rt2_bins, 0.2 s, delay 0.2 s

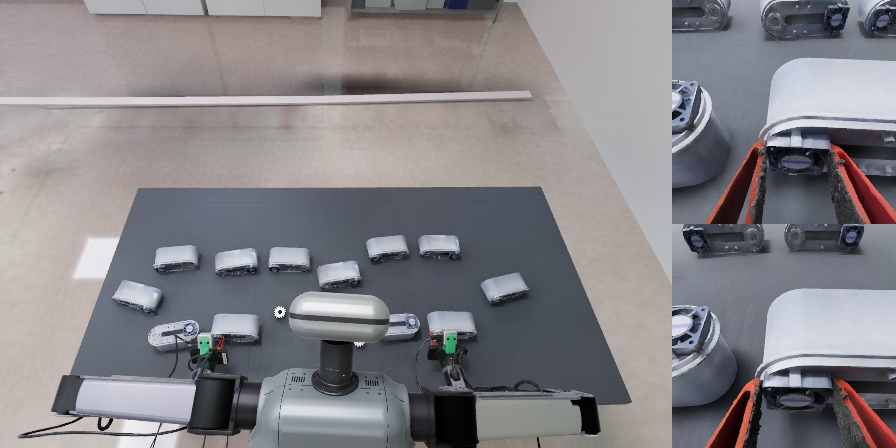R 294 -337 67, 89 7 -46, 8 -100 -1, 38. L 242 384 64, 88 5 -48, 6 -100 0, 39. Camera -129 7 1303, 57 1 -82, 5 -100 2

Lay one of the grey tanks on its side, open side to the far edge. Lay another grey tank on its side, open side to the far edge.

0 128 127 125 129 125 127 255 128 128 125 128 123 128 255
